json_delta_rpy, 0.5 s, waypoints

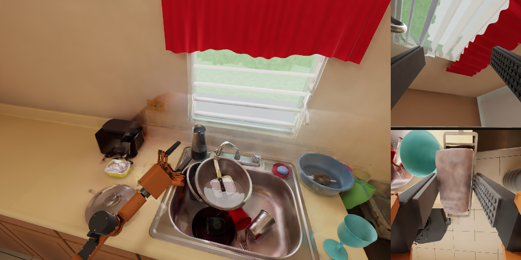R 267 -584 251, 28 9 -95, -28 -94 -18, 40. L 562 36 300, 72 -63 29, 8 49 87, 71. Base. Camera 49 -1 761, 81 0 -59, 0 -100 0

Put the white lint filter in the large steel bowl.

{"right": {"position": {"x": 0.6, "y": 0.1, "z": 0.1}, "rotation": {"roll": 0.0, "pitch": -0.1, "yaw": 0.0}, "grip": 0.49}, "left": {"position": {"x": 0.1, "y": 0.6, "z": 0.4}, "rotation": {"roll": 0.0, "pitch": -0.2, "yaw": 0.0}, "grip": 1.00}, "base": {"forward": 4.7, "left": 16.1, "turn_left": 2.9}}
